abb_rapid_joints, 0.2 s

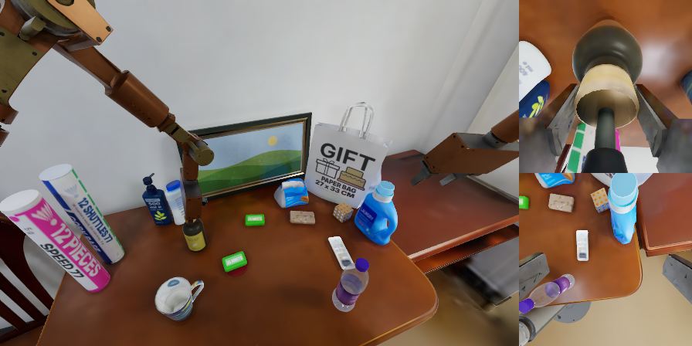R joints 59 33 -62 -109 118 47 39, 496 -446 362, 31 16 -94, 13 -98 -13, 84. L joints -44 96 -121 96 20 45 14, 553 240 161, -7 20 -98, -93 -38 -1, 35. Base. Camera 71 2 716, 79 0 -61, 0 -100 0
T_ROB_R: MoveAbsJ [59.5,32.9,-62.5,-109.2,118.0,46.5,39.0], vmax, fine, tool0;
T_ROB_R: g_MoveTo 83.7;
T_ROB_L: MoveAbsJ [-44.0,95.7,-120.6,96.1,20.4,44.9,14.3], vmax, fine, tool0;
T_ROB_L: g_MoveTo 35.1;
Set_base [0.0,0.0,0.0];

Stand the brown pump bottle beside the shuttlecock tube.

T_ROB_R: g_MoveTo 83.6;
T_ROB_L: MoveAbsJ [-44.2,95.6,-120.6,96.2,20.4,45.0,14.3], vmax, fine, tool0;
T_ROB_L: g_MoveTo 24.0;
